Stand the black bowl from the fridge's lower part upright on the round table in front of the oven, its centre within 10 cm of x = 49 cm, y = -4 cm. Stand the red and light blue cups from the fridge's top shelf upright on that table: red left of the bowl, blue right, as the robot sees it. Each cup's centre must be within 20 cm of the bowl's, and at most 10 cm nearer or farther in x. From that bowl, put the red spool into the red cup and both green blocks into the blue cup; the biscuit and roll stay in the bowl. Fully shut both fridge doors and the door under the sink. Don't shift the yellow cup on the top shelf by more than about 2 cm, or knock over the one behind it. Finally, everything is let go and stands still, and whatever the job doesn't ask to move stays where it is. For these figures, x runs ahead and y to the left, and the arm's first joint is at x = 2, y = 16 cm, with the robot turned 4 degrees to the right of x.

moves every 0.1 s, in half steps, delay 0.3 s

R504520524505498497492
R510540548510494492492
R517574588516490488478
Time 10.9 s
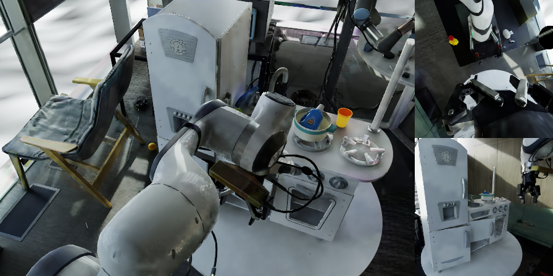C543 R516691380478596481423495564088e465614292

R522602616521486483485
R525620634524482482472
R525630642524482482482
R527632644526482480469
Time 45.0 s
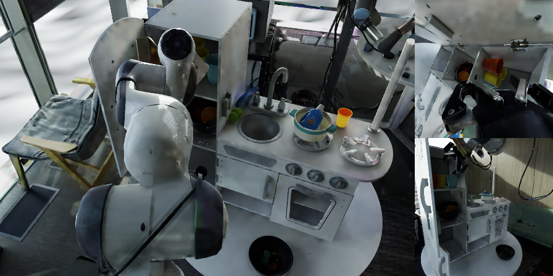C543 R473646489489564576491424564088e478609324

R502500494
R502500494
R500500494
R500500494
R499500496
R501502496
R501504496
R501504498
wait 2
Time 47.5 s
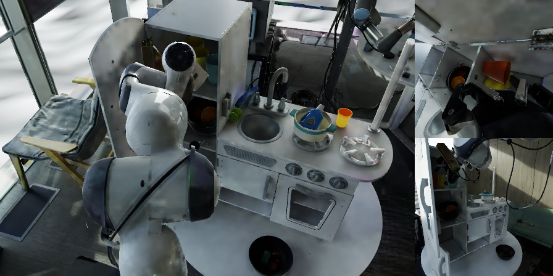C543 R472661506488562578492421561088e476612342

R492492529507500498489
R493492525507500498479
R493494525504500499488
R495498511504500499476
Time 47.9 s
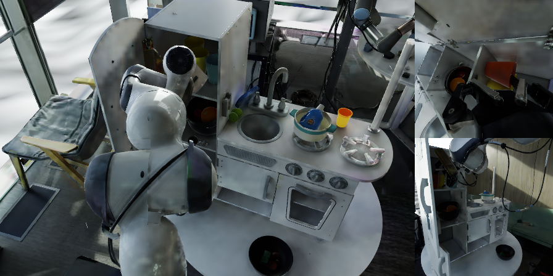C543 R472665509488562577492422562081e475613346

R499500496502500499486
R504500476502500499471
R507500458500500500480
R509502446500500500468
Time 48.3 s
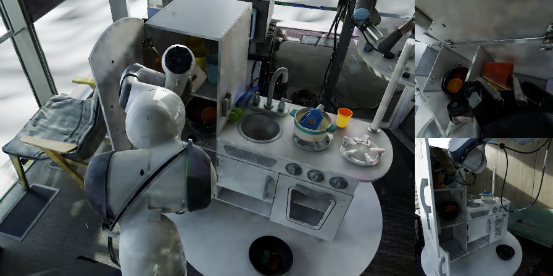C543 R472664510488561579492420560059e474614347

R509504436498500499475
R507500436498500499467
R506498439498500499476
R505496452498500499486
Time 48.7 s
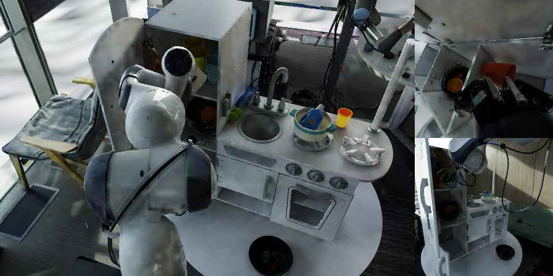C543 R472664509489560579492420559028e475613346

R505498460498498499495
R503500468499498498495
R504502472498500499495
R503504474
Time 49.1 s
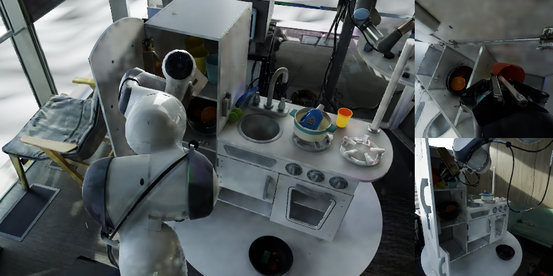C543 R473663505488560579492420559005e475612342

R503502474
R503500476
R503498482
R501498488
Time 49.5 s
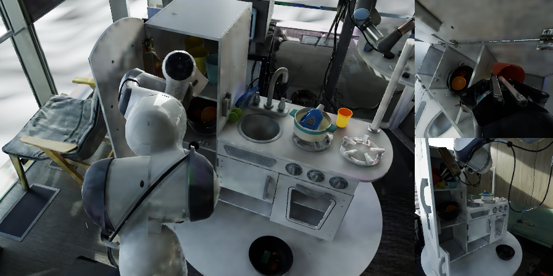C543 R473663504488560579492420560005e476612341

R501500496
hold
R501504504
R500502506
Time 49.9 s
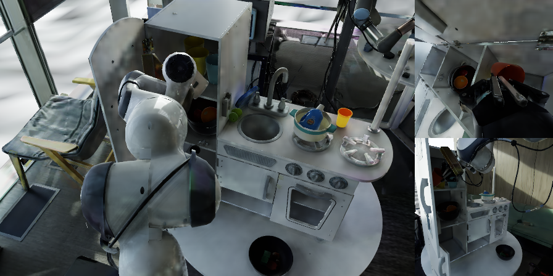C543 R473663501488560579492420560005e476611338

R500502506
R500500506
R500500506
R500500506
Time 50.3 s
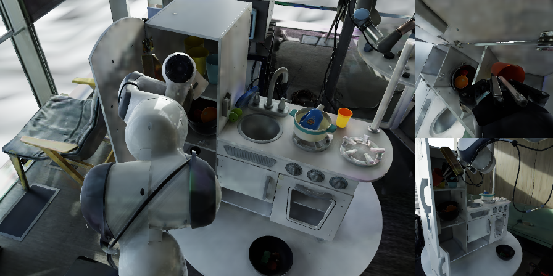C543 R473663500488561579492420560005e476611337

R500500506
R500500506
R500500506
R500500506
R500500506
R500498506
R500498506
R501498504
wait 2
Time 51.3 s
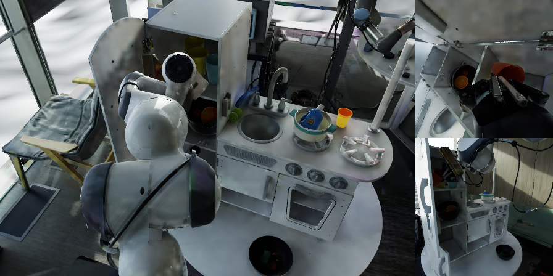C543 R473663501489561579492420560005e476611338

hold
hold
R503494480
R507488460
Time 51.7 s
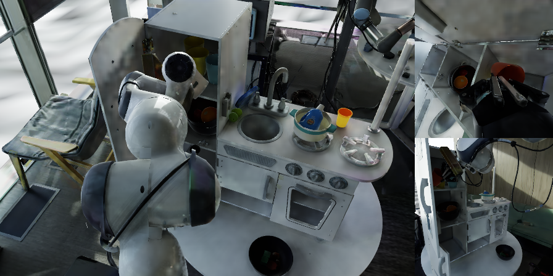C543 R473663501489560579492420560005e476611338

R510484432
R511482406
R514484373
R515488348
R515496332
R516504322496498501495
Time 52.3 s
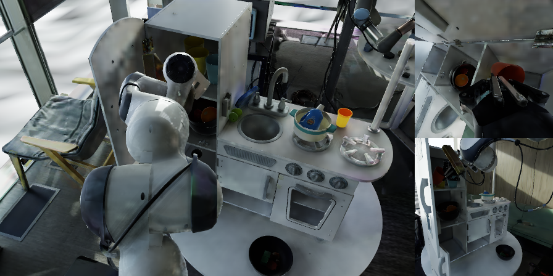C543 R475661497489560579492420559005e477610333

R525530320487504501495
R535554321477510502495
R552596340464520504495
R565626360453526506495
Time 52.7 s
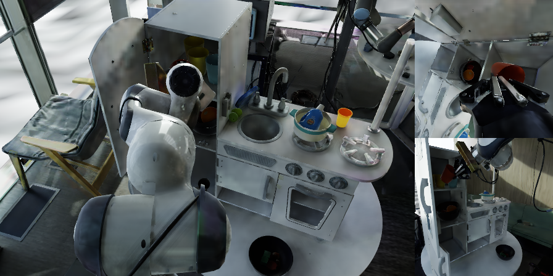C543 R479659480490560580493420559005e479609317

R576652388445534505495
R581666410438538506495
R581670425438538506495
R580672435438536506495
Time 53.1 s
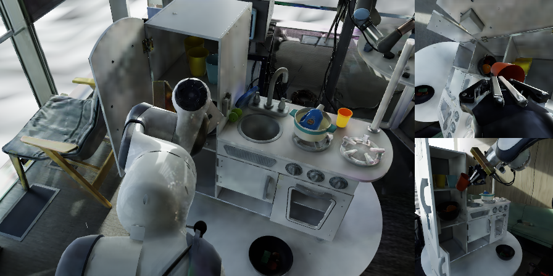C543 R487671461495572569501431573005e476611303

R574676442444532507495
R571676447448530507495
R561676451455524506495
R555676451459518505495
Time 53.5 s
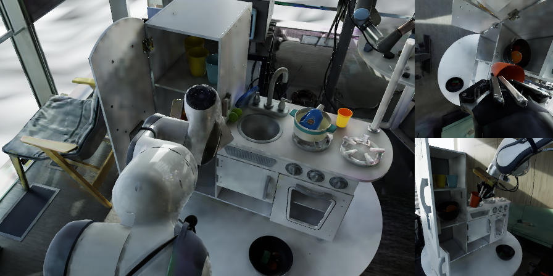C543 R500695449503589545518456588005e473610308

R547678451465512505495
R540680451472508505495
R534682453481502503495
R528686450487498503495
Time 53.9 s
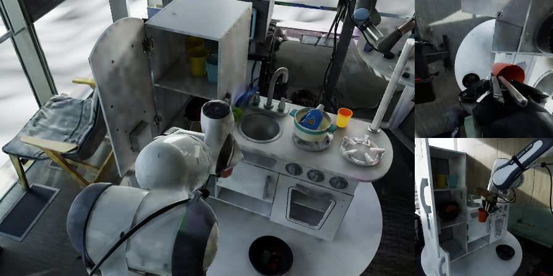C543 R511721441504597523531477592005e476609323

R523688446491492502495
R520688443495488503495
R518688443499484502495
R518688443501482502495
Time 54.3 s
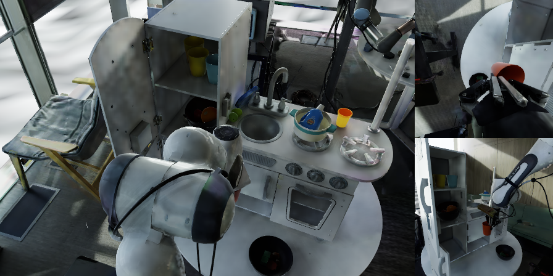C543 R516747435503599513534487593005e483612339

R517680447502484501495
R516674450500484500495
R513656462500486500495
R509642474500488500495
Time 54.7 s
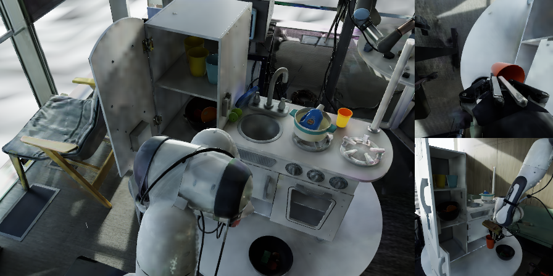C543 R519774427501599512529488595005e493620356

R508620488502490501495
R508606494502492501495
R506594500502492501495
R506588502502494499495
